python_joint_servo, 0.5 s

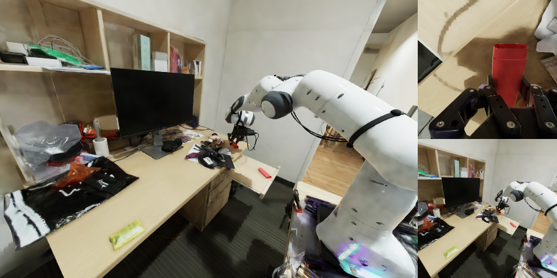R joints -18 65 -31 -74 44 140 -19, 599 -499 49, 16 -10 -98, 67 74 3, 40. Camera 233 505 549, 46 -78 -42, -83 -55 11
arm.servo_j([-0.307, 1.143, -0.537, -1.284, 0.769, 2.449, -0.324])
arm.gripper.move(0.040)

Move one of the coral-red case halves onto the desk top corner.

arm.servo_j([-0.333, 1.257, -0.573, -1.094, 0.723, 2.360, -0.206])
arm.gripper.move(0.001)
